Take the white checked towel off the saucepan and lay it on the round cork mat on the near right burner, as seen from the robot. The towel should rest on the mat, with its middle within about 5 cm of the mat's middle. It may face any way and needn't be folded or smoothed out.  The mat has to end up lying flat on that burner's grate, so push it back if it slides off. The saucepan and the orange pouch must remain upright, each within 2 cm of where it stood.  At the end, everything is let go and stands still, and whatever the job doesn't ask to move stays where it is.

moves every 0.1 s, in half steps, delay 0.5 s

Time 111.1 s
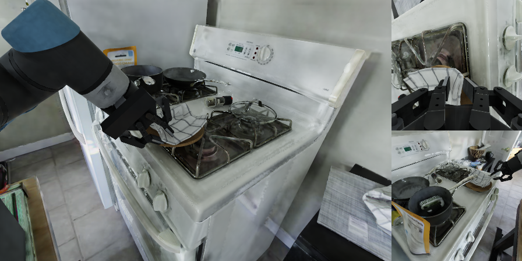C532 R485566348549580535430560461029

R493408492490500507506
R496420493491500505500
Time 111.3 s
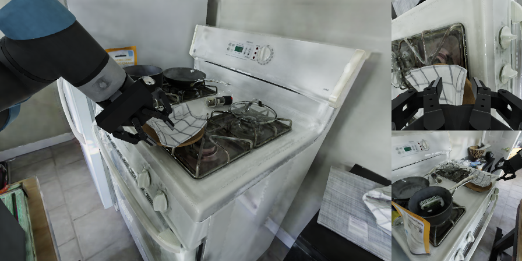C532 R483563347548581533429558460052

R497440497493500504500
R499452496494500502500
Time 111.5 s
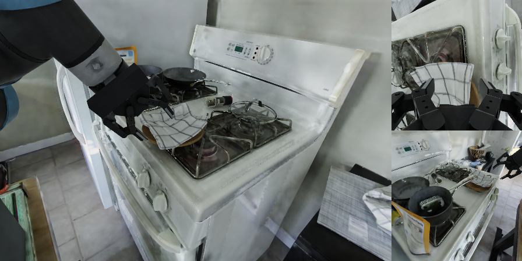C532 R481556346546584531427555459074

R499474498
R502484499
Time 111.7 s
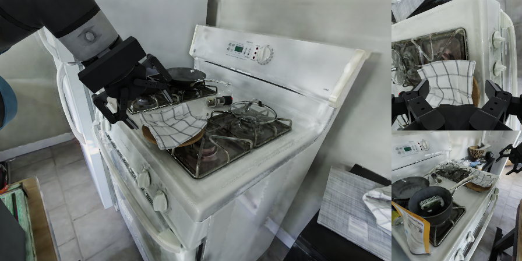C532 R480548344543586528426551457085

R502494499
R502494499
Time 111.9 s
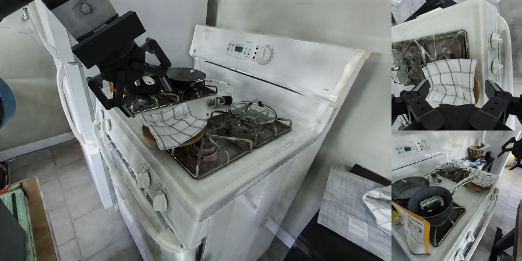C532 R479542344541588525425548455085

R502494499
R502494499
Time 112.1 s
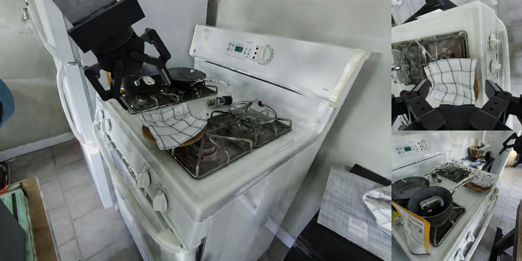C532 R479539344540589524424547455085

R502496499
hold
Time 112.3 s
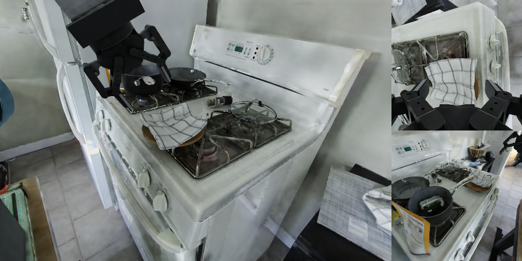C532 R479538344540589524424547454085

hold
hold
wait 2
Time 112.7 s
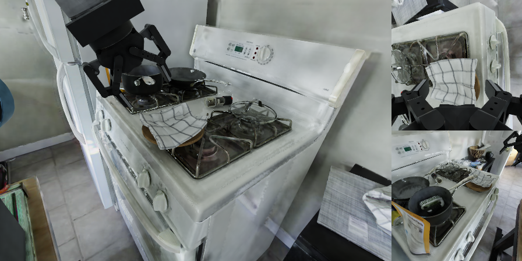C532 R479538344540588524424547454085

hold
hold
